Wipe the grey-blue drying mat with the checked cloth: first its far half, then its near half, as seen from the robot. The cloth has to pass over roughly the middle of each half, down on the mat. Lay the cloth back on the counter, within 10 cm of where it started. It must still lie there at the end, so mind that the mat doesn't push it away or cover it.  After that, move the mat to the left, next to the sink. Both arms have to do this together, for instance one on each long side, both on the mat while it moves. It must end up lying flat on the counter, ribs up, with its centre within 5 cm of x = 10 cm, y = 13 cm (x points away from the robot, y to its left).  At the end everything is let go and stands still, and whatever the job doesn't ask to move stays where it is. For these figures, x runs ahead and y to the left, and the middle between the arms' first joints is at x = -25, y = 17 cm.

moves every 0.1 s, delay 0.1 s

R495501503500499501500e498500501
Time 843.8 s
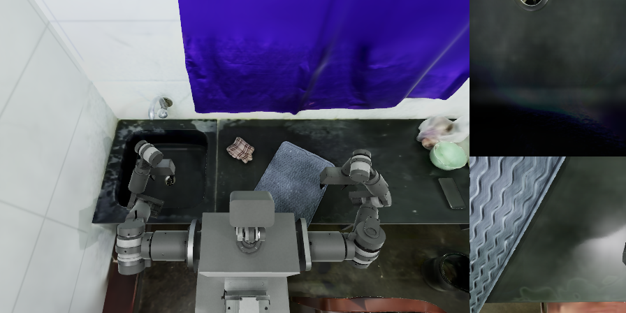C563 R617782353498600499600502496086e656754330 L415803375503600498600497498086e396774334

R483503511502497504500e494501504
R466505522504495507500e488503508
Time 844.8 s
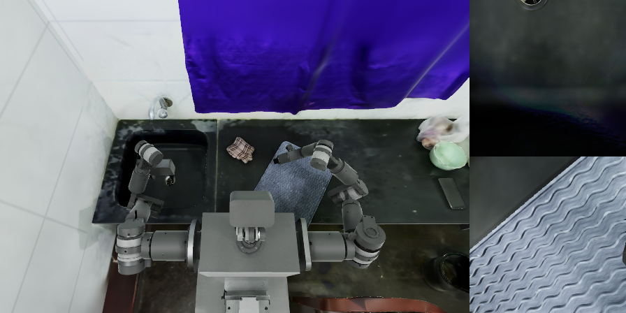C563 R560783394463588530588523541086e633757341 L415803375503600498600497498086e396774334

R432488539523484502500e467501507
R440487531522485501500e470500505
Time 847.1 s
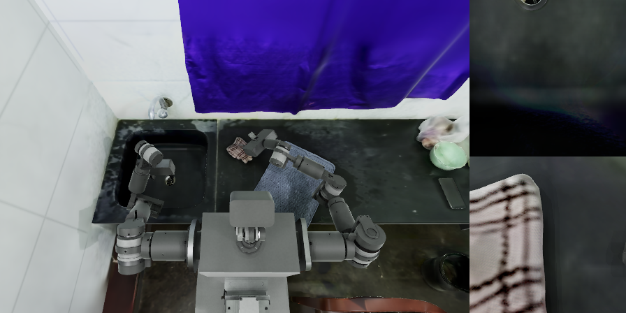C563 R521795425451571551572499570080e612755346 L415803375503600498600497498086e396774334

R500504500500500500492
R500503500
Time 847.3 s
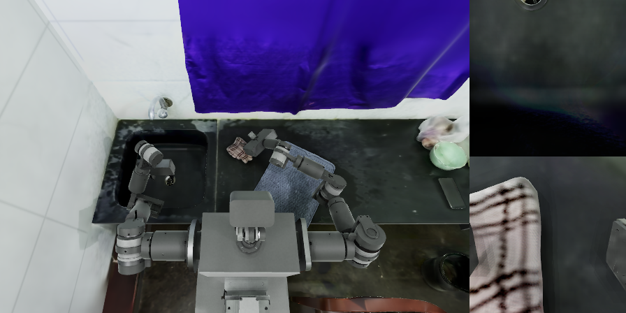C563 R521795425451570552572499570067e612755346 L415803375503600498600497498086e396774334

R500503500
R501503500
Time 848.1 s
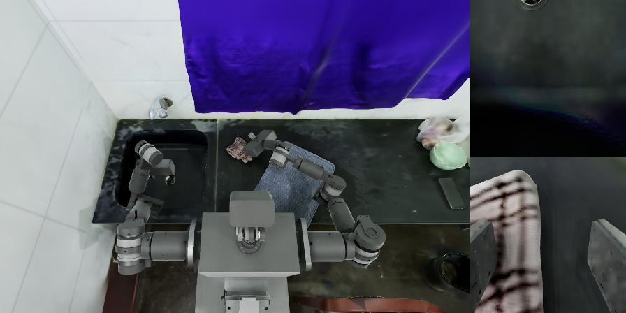C563 R521796426451570552572499570047e612756346 L415803375503600498600497498086e396774334

R500503500e503496502
R501502500
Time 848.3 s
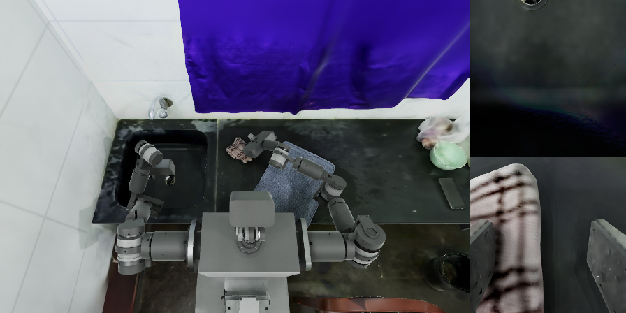C563 R521798425451570552572499570046e613756346 L415803375503600498600497498086e396774334

R500502499500500500460
R500502500500500500460
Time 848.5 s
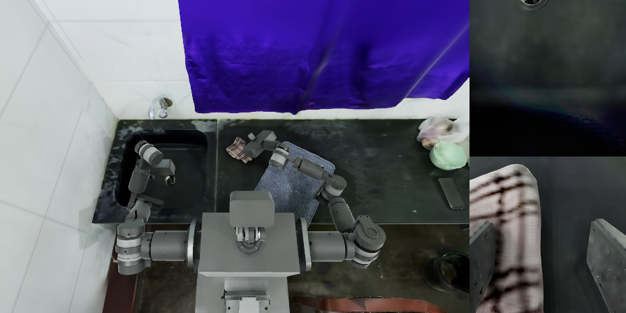C563 R521798425451570552572499570035e613755346 L415803375503600498600497498086e396774334

R500502500499500500477
R500502500499500500492
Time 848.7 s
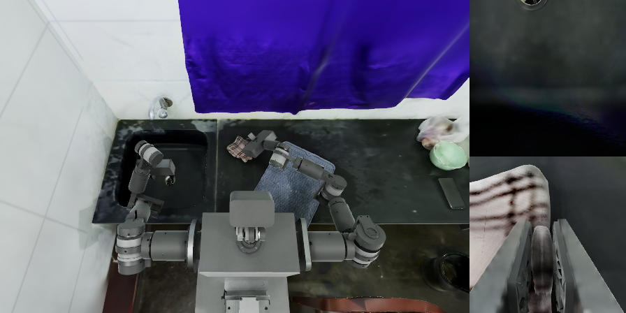C563 R521798426451570552572499570009e613755346 L415803375503600498600497498086e396774334

R500501500500500500493
R500500499500500500493
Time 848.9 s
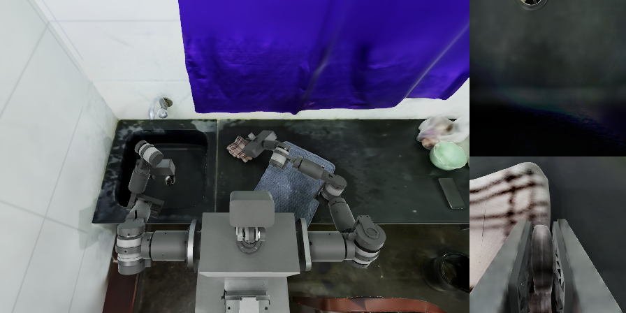C563 R521798426451570551572500569009e613755346 L415803375503600498600497498086e396774334

R500500500500500500493
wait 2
R502493499e502500500
R509476497e506499501
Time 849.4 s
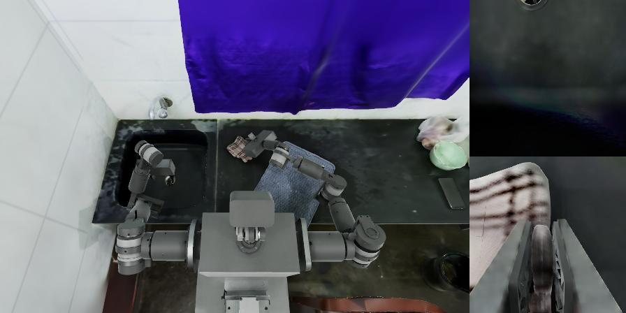C563 R521798425451570551572500569008e613755346 L415803375503600498600497498086e396774334

R518455496501501501493e511498501
R526442496502503502493e513497501
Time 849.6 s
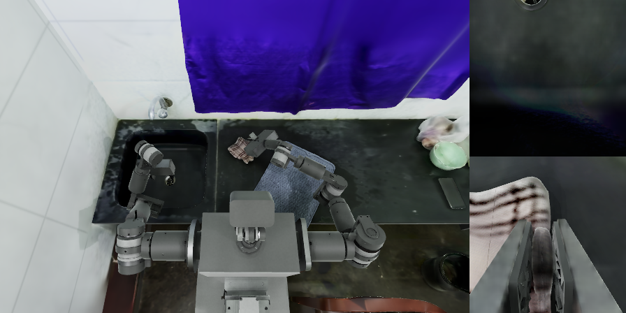C563 R523792424451571551572500569008e614755346 L415803375503600498600497498086e396774334

R532440495502503502493e513497501
R531449495502503501493e511497501
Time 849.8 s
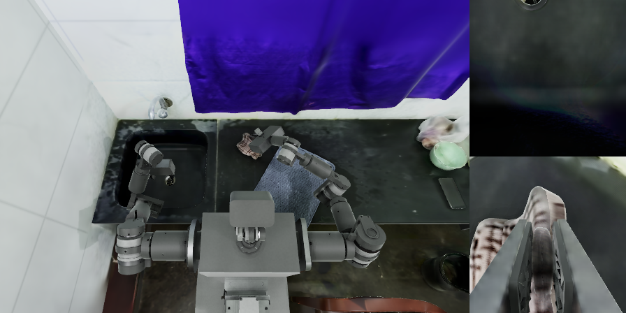C563 R529780423451569553573500568008e617755346 L415803375503600498600497498086e396774334

R522467497502502501493e507498501
R509487499e503500500
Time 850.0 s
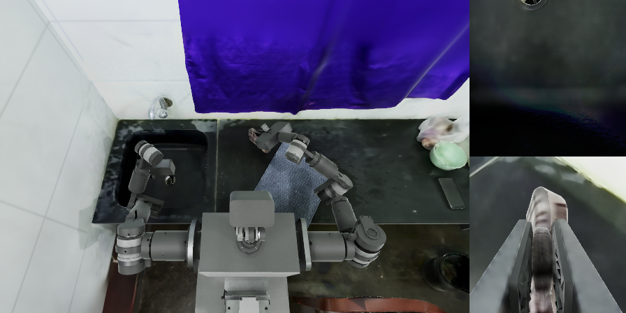C563 R536768422451568555575499566008e619754346 L415803375503600498600497498086e396774334

R502497500
hold
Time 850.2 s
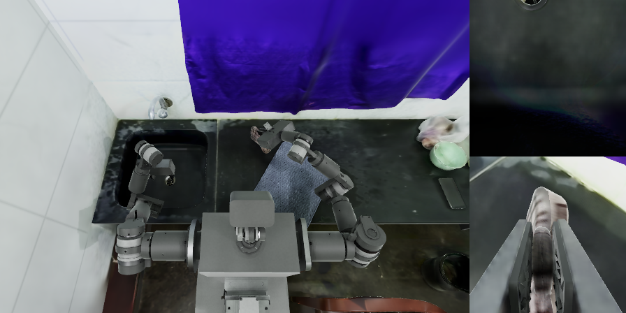C563 R537768422451567556575499566008e620754346 L415803375503600498600497498086e396774334

hold
hold
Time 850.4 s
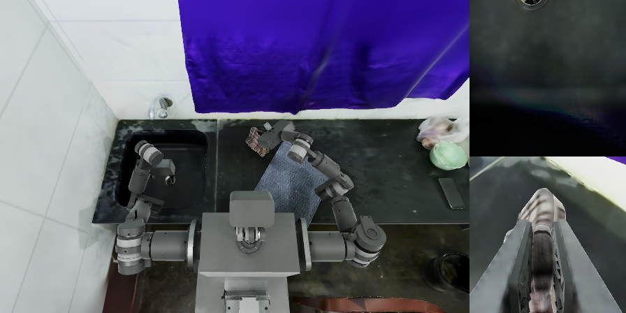C563 R537768422452568556575499566008e620754346 L415803375503600498600497498086e396774334

R505502500499502500493e502500500
R517507500498506499493e509501498
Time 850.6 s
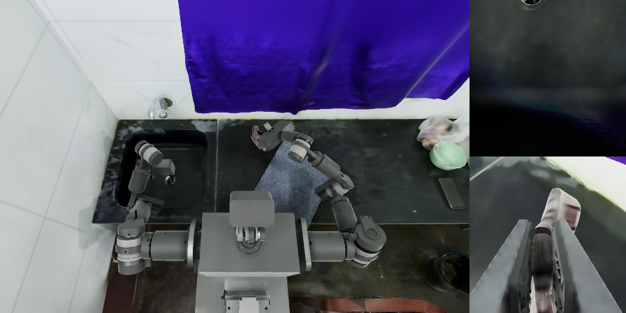C563 R537768422452568556575500566008e620754346 L415803375503600498600497498086e396774334

R533513500496511498493e518501496
R549518499494515498493e526501494
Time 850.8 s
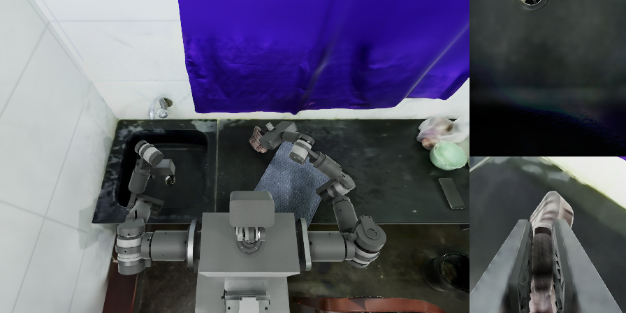C563 R544770422457570557580500560008e624754345 L415803375503600498600497498086e396774334

R561522497493519498493e532501491
R569524493493523497493e536500489
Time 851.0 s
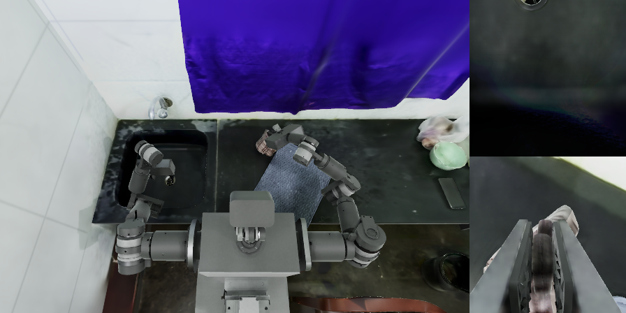C563 R556775421466573559588503548008e630754344 L415803375503600498600497498086e396774334

R573525488493525497493e537499486
R573523485494525497493e537499484
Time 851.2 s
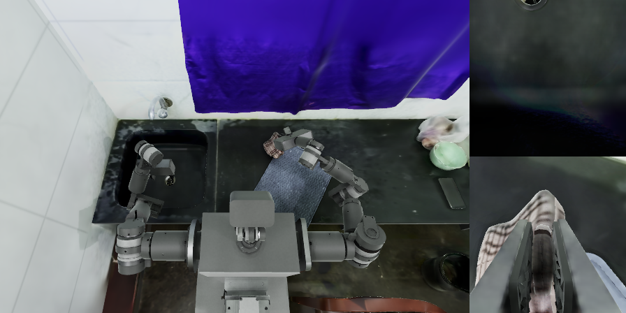C563 R572780418478577560595503530008e638754341 L415803375503600498600497498086e396774334

R571521482495524497493e535498483
R564517481496522497493e531497483
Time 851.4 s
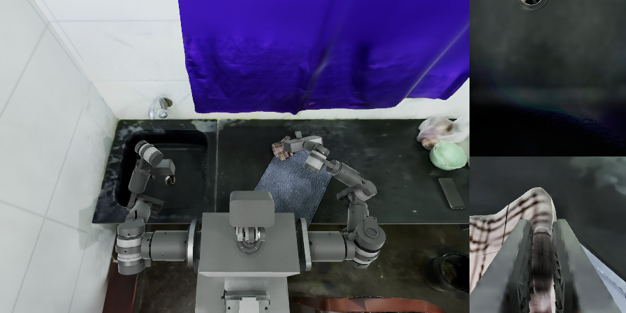C563 R583783415488579560599503516008e643754338 L415803375503600498600497498086e396774334

R554514481498518497493e526497484
R540510485499514498493e520497487
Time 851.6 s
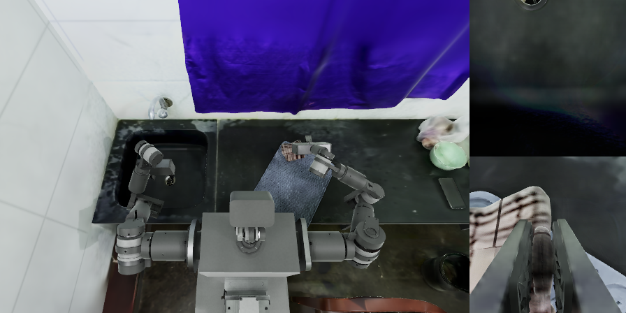C563 R598787410501581559600501498008e650753334 L415803375503600498600497498086e396774334

R524505491499508499493e511498492
R509501497e504500497
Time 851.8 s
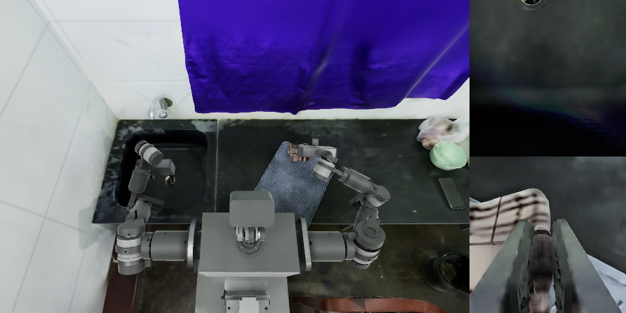C563 R604789408505581558600500491008e653753332 L415803375503600498600497498086e396774334

R502500499
hold
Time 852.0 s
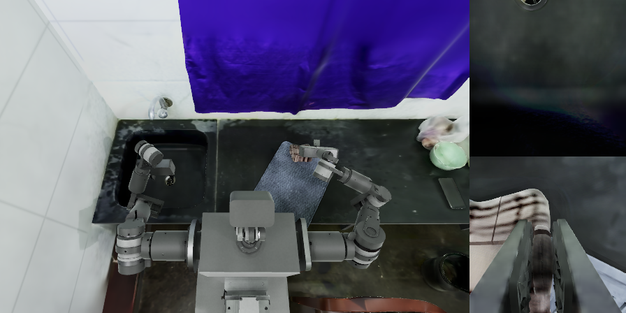C563 R604789407506582558600500491008e653753332 L415803375503600498600497498086e396774334

hold
hold
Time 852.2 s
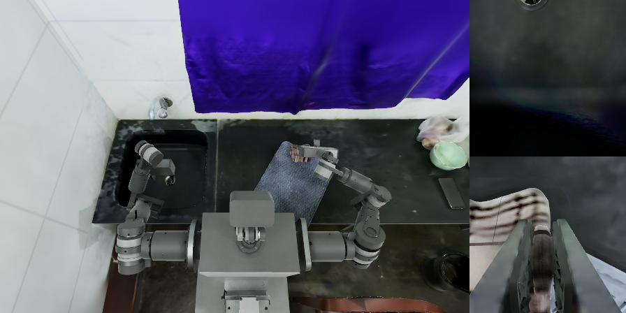C563 R604789407506582558600500491008e653753332 L415803375503600498600497498086e396774334

hold
R503504497 L501496501501503500485
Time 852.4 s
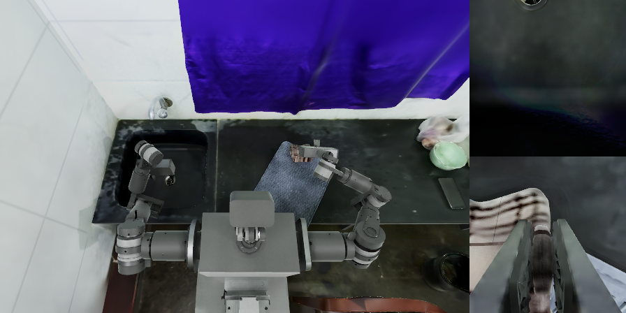C563 R604789407506582558600500491008e653753332 L415803375503600498600497498086e396774334

R506508493 L503491501501505499485
R507510492e501518488 L503489501501506499494
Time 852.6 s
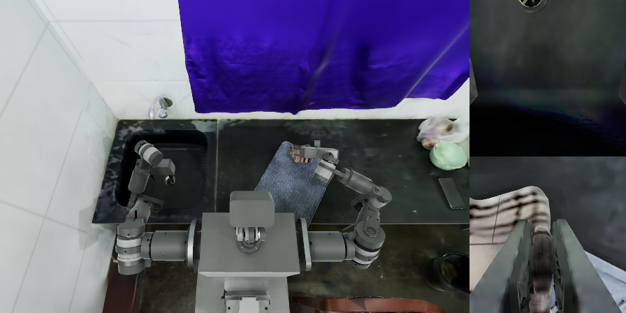C563 R605791406506582558600499491008e654755330 L416801376504600499600496495073e396774335

R506508494e497520490 L502492501501505500500e484489503
R503507491 L503492501501505500485e480487503
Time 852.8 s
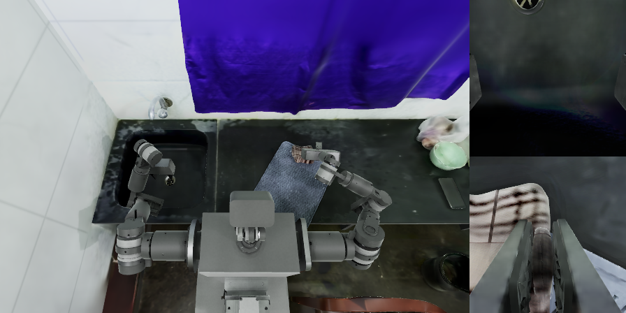C563 R607792405506581558600499490008e655757328 L416800376504600499600496492072e395772336

R504505489 L502490501501506499485
R504504487499500500493 L503490501501506499494
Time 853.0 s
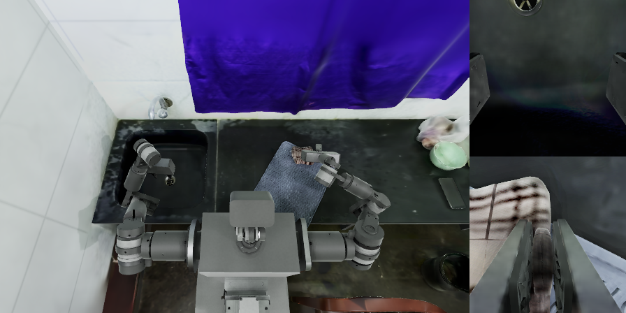C563 R607793402505582558600500491008e655759326 L417798376505600500599495487059e391769337

R504503490e498510494 L503492501501505500500
R501502490498500500493e494511497 L503492501501505500485e482485502
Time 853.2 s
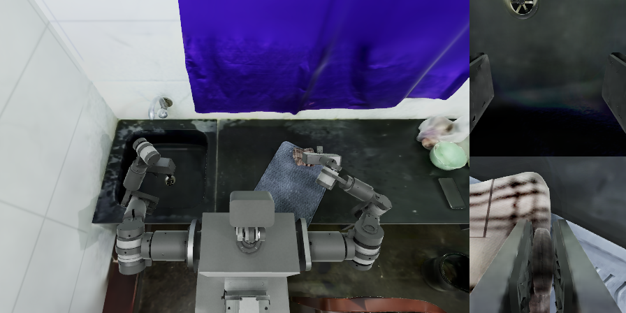C563 R609794400506582557600499490008e655761325 L417796377505600501598495483058e390767338

R498502487496500500493 L504491501501506499485e478482502
R498501486496500500493 L503490501501507499494
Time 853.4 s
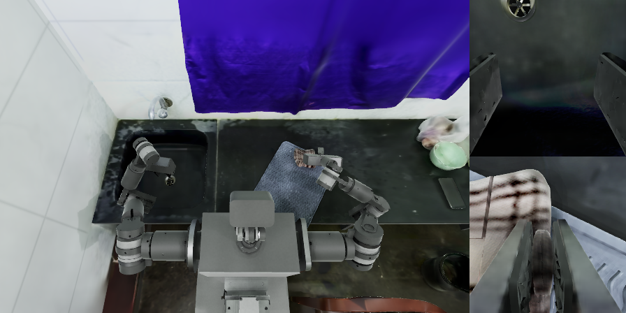C563 R609794398506583556599499490008e654762324 L418794377505600501598495480047e388765338

R499501489497500500493 L503493501501506499500
R498501489496500500493 L504493501502505499484e489488502
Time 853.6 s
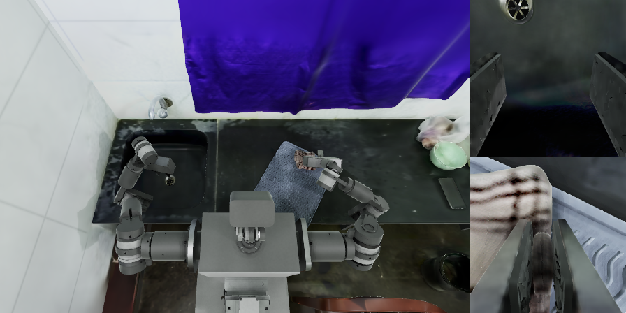C563 R608795395506585553600498490008e654763324 L419792377506600501597494475044e386763339

R497500487495500500493e490506504 L506492501502506500484e486484503
R496500486495499500493e488508504 L506491501501507500494
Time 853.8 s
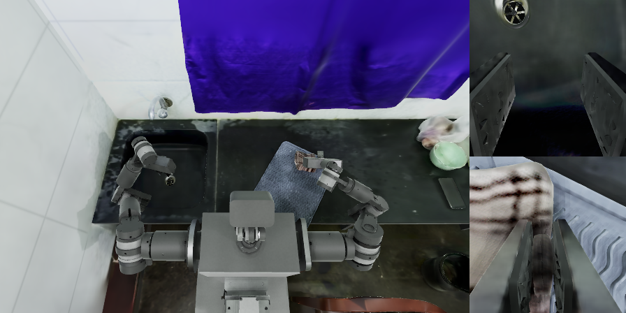C563 R608795393506586550599498490008e653763325 L420791377507600502595494470032e384761339

R496501489496499500493 L505493501501506499500
R496500489496500499493 L505493501501505499485
